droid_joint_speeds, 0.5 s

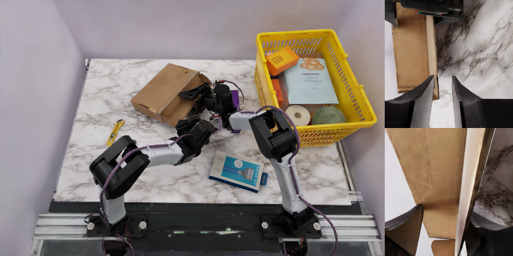R joints 28 137 83 39 -22 84, 495 75 84, 60 76 -24, -15 -18 -97, 50. L joints -49 106 55 11 -43 31, 373 75 82, 88 2 -48, -41 -48 -78, 24. Camera -131 38 983, 48 0 -88, 0 -100 0

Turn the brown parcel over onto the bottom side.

[0.00, -0.01, 0.00, -0.01, 0.01, 0.00, 0.87, -0.11, -0.50, -0.07, -0.57, 0.06, -0.23, 0.70]
